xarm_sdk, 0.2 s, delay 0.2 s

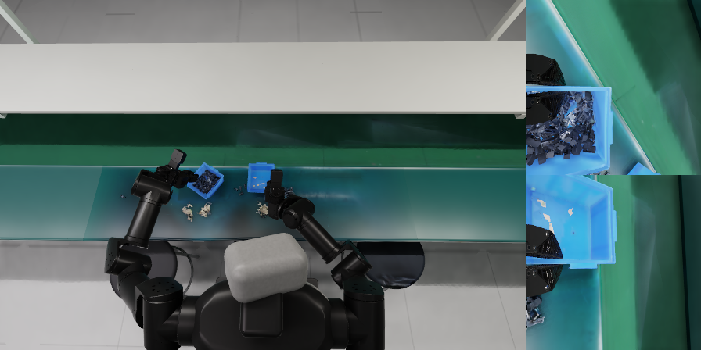R 552 -31 68, 70 3 -71, -1 -100 -5, 5. L 577 327 87, 46 -34 -82, -57 -82 2, 5. Camera 33 -15 1297, 41 2 -91, 1 -100 -2
right.set_servo_cartesian([552.1, -30.8, 68.1, -176.1, -44.6, -3.2])
right.set_gripper_position(44)
left.set_servo_cartesian([577.0, 326.6, 87.1, 178.5, -35.1, -34.0])
left.set_gripper_position(43)

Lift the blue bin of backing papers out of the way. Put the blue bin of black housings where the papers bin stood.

right.set_servo_cartesian([555.4, -30.7, 85.8, -175.4, -45.0, -3.7])
right.set_gripper_position(0)
left.set_servo_cartesian([576.8, 326.6, 86.8, 178.5, -35.0, -34.1])
left.set_gripper_position(0)
